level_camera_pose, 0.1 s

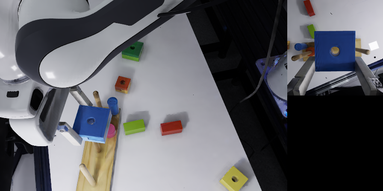R -134 585 261, 27 96 -8, -16 -3 -99, 69. Camera 815, 0 87 49, 100 0 0
R467646315527596492484497401069

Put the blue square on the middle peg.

R463648317525597497486500401029
